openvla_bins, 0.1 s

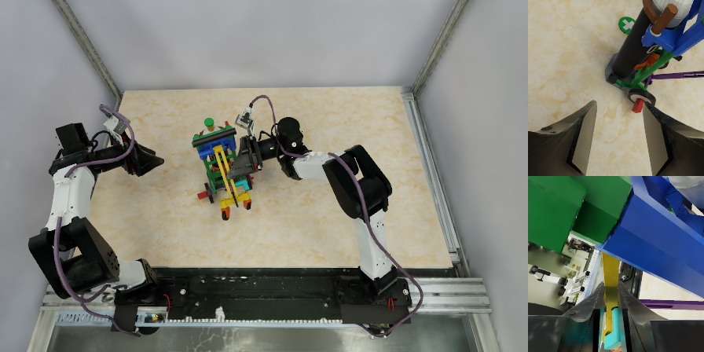R -94 -7 872, -95 27 -17, -19 -3 98, 12. L -303 -57 895, 75 -36 56, 66 43 -61, 49. Camera 946, -4 -49 -87

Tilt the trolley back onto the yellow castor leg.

128 128 128 128 128 128 0 128 128 128 128 128 127 144
